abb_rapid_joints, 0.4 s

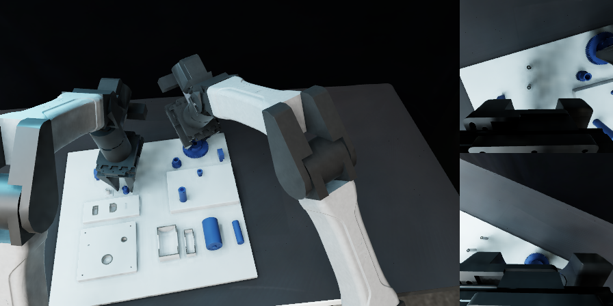R joints 25 135 109 -29 0 0, 501 -10 34, 52 25 -82, 43 -90 0, 46. L joints -13 122 91 -47 0 0, 398 156 25, 21 -4 -98, -23 -97 -1, 28. Camera -115 0 707, 64 -10 -76, -15 -99 0
T_ROB_R: MoveAbsJ [25.5,134.8,109.0,-29.4,0.1,0.0], vmax, fine, tool0;
T_ROB_R: g_MoveTo 45.8;
T_ROB_L: MoveAbsJ [-13.3,122.0,90.8,-46.6,-0.2,0.2], vmax, fine, tool0;
T_ROB_L: g_MoveTo 28.3;

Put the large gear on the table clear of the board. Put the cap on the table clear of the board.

T_ROB_R: MoveAbsJ [25.6,134.9,109.1,-29.5,0.1,0.0], vmax, fine, tool0;
T_ROB_R: g_MoveTo 0.0;
T_ROB_L: g_MoveTo 0.0;
